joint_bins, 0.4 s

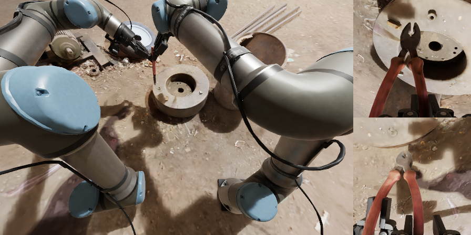R joints -59 -116 -65 -85 130 115, 571 82 351, -30 56 -77, -95 -21 22, 26. L joints -79 -111 -75 -105 48 270, 614 109 302, -14 -69 -72, 92 19 -35, 14. Camera 70 -37 747, 43 3 -90, 1 -100 -2

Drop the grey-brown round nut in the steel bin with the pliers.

133 147 92 173 119 135 77 128 128 128 128 128 128 0
